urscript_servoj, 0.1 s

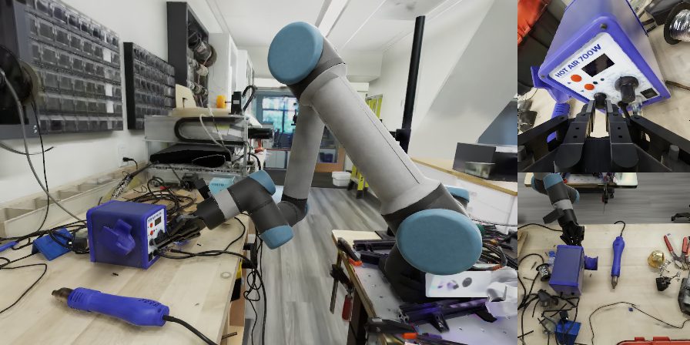R joints -208 -48 130 -222 -48 17, 618 5 68, 82 32 -48, -8 -76 -64, 13. Camera 369 570 362, 4 -98 -19, -100 -5 4
servoj([-3.6390, -0.8409, 2.2768, -3.8782, -0.8360, 0.3043])
rq_move(217)

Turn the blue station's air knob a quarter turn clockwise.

servoj([-3.6396, -0.8392, 2.2761, -3.8800, -0.8339, 0.3069])
rq_move(255)
